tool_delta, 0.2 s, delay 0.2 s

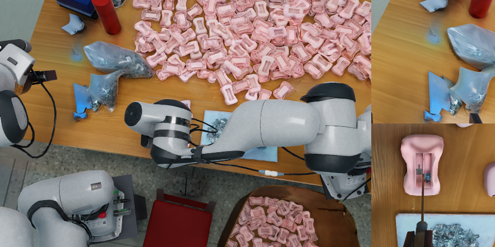R 6 1071 264, 41 91 4, 3 -6 100, 13. L -438 791 373, -9 88 47, 99 2 16, 90. Camera 1179, 0 96 28, 100 0 0

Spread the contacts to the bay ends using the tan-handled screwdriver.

R494495509500498499487
